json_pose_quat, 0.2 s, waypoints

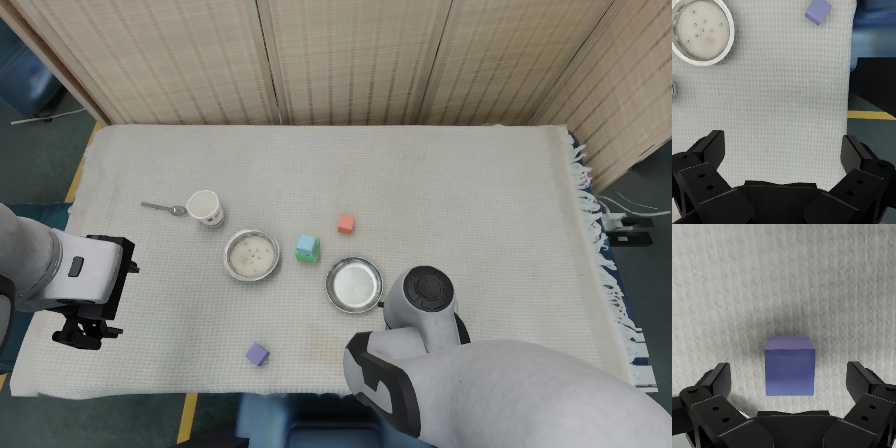R 372 -190 37, 1 0 -100, -100 9 -1, 84. L 332 256 319, 2 -1 -100, -100 -2 -2, 85. Camera 240 -74 858, 40 3 -91, 7 -100 0
{"right": {"position": [0.372, -0.190, 0.037], "rotation": [0.002, -0.673, 0.740, -0.002], "gripper": 0.084}, "left": {"position": [0.332, 0.256, 0.319], "rotation": [0.002, -0.715, 0.699, -0.012], "gripper": 0.085}}

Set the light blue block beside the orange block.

{"right": {"position": [0.421, -0.125, 0.090], "rotation": [0.000, -0.670, 0.742, -0.001], "gripper": 0.085}}
